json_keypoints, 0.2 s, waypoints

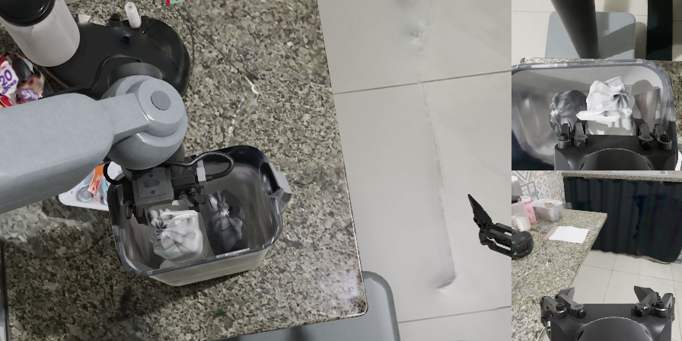R 310 -328 243, 81 22 -54, 27 -96 2, 89. L 329 121 229, -21 -1 -98, -6 100 0, 60. Camera 115 33 1337, 23 -3 -97, -14 -99 0
{"right": {"points": [212.9, -354.1, 307.8, 295.0, -274.9, 241.6, 325.0, -380.1, 243.4]}, "left": {"points": [353.9, 122.4, 346.4, 326.1, 160.6, 229.1, 331.0, 81.2, 229.1]}}

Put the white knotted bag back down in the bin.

{"left": {"points": [354.4, 122.2, 338.0, 327.6, 140.6, 220.8, 330.1, 100.8, 220.7]}}
